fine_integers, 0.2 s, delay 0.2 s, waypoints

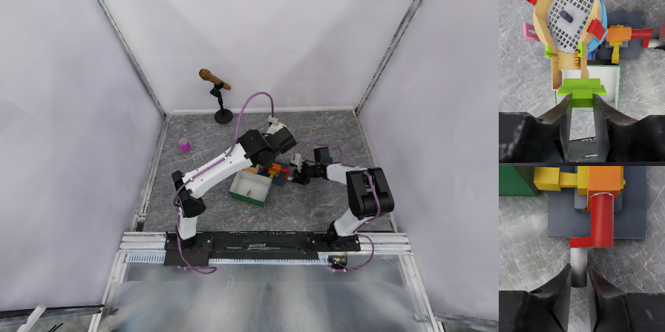R 291 -158 35, 22 75 -62, 95 -30 -2, 17. L 261 -7 275, 64 -1 -76, -30 -92 -24, 22. Camera -173 0 971, 50 5 -87, 1 -100 -5
29124,-15778,3543,-19663,-14350,-9357,1748,26089,-662,27486,-27794,5699,-10174,2186

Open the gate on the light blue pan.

31760,-16744,3464,-19904,-14809,-10053,0,26057,-607,27555,-27751,5594,-10238,1467
